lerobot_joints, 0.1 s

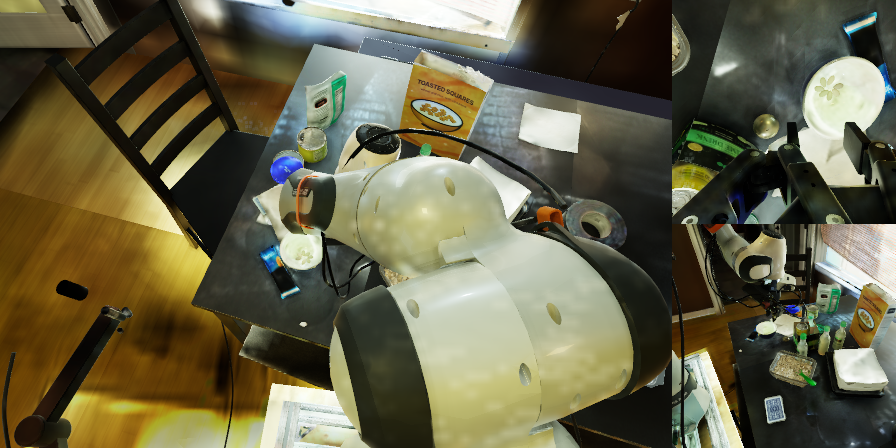R joints 15 1 5 -148 21 152 -9, 424 178 189, 1 19 -98, -19 96 18, 38. Camera 8 126 1035, 46 6 -89, 12 -99 0
{"j1.pos": 15.1, "j2.pos": 1.2, "j3.pos": 5.2, "j4.pos": -148.4, "j5.pos": 21.3, "j6.pos": 152.0, "j7.pos": -8.5, "grip.pos": 44}

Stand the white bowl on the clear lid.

{"j1.pos": 15.4, "j2.pos": 15.2, "j3.pos": 7.0, "j4.pos": -141.8, "j5.pos": 25.4, "j6.pos": 157.4, "j7.pos": -11.5, "grip.pos": 43}
